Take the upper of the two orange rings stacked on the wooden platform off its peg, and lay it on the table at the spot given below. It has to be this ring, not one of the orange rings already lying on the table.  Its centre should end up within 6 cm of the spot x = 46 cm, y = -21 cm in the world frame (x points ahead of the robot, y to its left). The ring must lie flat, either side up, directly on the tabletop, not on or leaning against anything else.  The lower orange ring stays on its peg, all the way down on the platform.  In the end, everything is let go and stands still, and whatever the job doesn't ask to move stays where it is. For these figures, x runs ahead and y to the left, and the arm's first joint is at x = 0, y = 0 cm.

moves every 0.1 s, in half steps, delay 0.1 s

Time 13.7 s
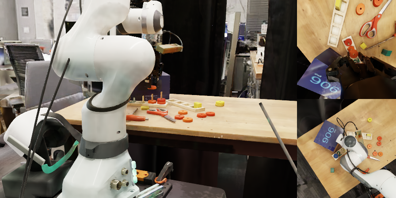C512 R504561610500600500438500421035e483449500

R500496497
hold
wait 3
R516500480
R533498462
R551496441
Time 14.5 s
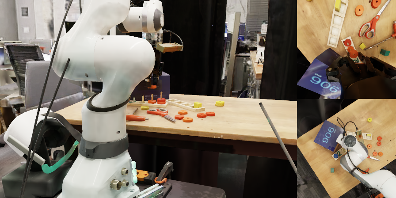C512 R505560609500600499438499421035e483449499

R562494424
R561494418
R559494417
R558496416
R554498423506498499490
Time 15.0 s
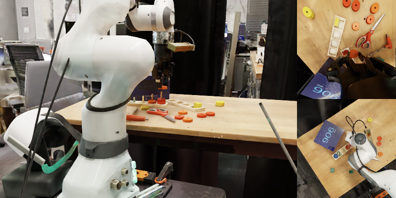C512 R516559597500600497438497422035e485445493

R557500423507498501490
R557502423507498501490
R555502426507498501490
R556504427507498501490
R555504429508498499490
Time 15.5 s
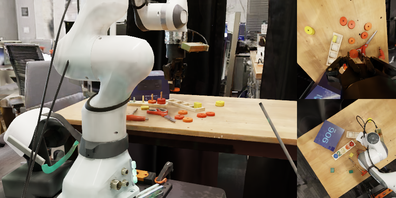C512 R528559582500600496438496422035e486442485

R553504432508498499490
R554506430508500499490
R556508427508500499490
R557508430508500499490
R557512430508498499490
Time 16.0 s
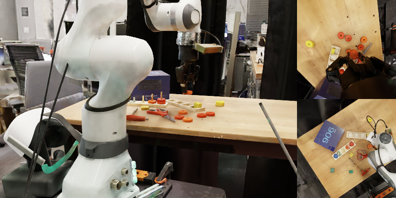C512 R538559571500600496438497422035e487440479

R558514431508498499490
R556514434508498499490
R557518433508498499490
R557522433508500499490
R554524436508500499490
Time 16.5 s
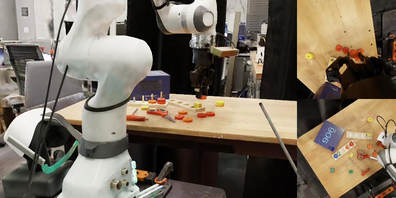C512 R551562556499600496438496421035e488438474

R553532437508500499490
R553538440508500499490
R551542443508500499490
R544550456508500499490
R536556468508500499490
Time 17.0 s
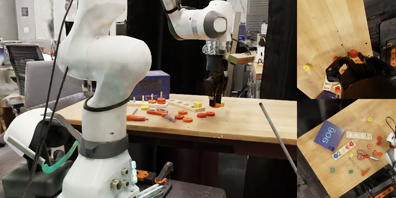C512 R561567543499600496438497421035e490438473

R529556480507500498490
R524552486507500498490
R518538494507500498490
R515534497507500498490
R513530500507500498490
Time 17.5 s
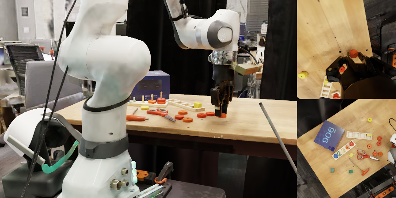C512 R564574538499600497439497421035e493440475

R513530500507500498490
R513532500505500497490
R513530500
R513530500505502497490
R512530502507502498490
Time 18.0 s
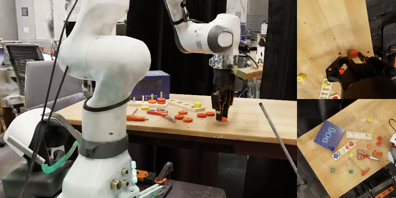C512 R565577537499600497439497421035e495441476

R512524502507502498490
R512520502507500498490
R510514503
R510512503505500497490
R509510505505502497490
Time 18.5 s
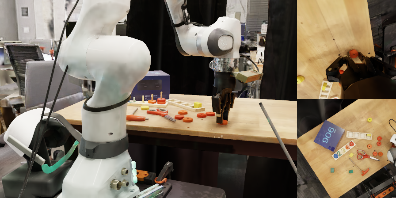C512 R565579537498600497439497421035e496441478

R509510505505502497490
R506510502
R503508500
R501504498
hold
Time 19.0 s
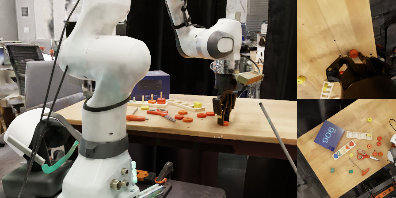C512 R567581537500600500438499421035e496442478

hold
hold
hold
R497500500500500500521
R497500500500500500521
